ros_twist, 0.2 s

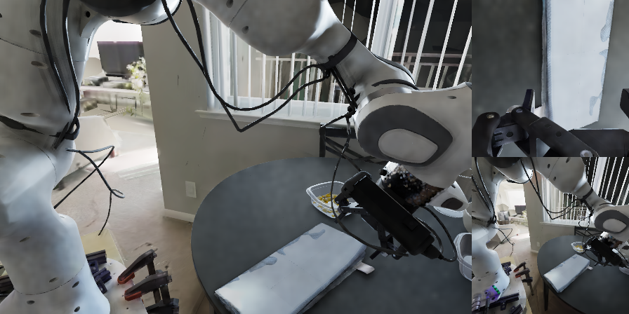R 523 -249 195, -2 38 -92, -7 92 38, 85. Camera 56 -496 594, 52 75 -41, 82 -57 0

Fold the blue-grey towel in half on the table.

twist: {linear: {x: -0.001, y: 0.001, z: 0.004}, angular: {x: -0.03, y: 0.00, z: -0.01}}
gripper: {position: 0.085}
